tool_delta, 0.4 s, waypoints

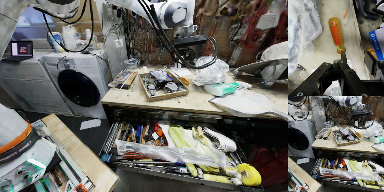R 225 241 641, 16 98 10, -99 15 8, 36. Camera 372, -1 60 80, 100 2 0

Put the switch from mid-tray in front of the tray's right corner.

R533576499495512573501
